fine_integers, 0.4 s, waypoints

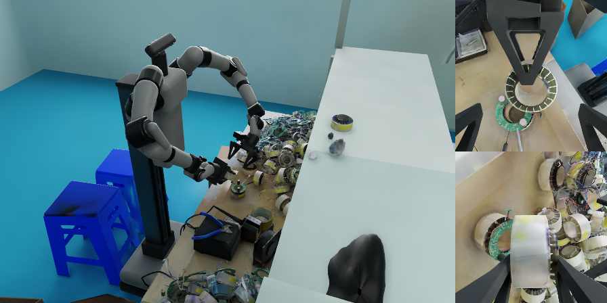R 288 -42 124, 34 70 -63, 28 57 78, 38. L 310 15 160, -33 -70 -64, -90 43 -1, 89. Camera 726 -1209 1097, -29 77 -57, 94 35 0
28766,-4187,12396,6007,26072,12415,3787,31036,1515,16024,12387,-19763,5956,8881

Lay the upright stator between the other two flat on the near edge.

29133,-3908,12942,5875,25834,12577,2548,31042,1528,15998,12406,-19758,5947,8881
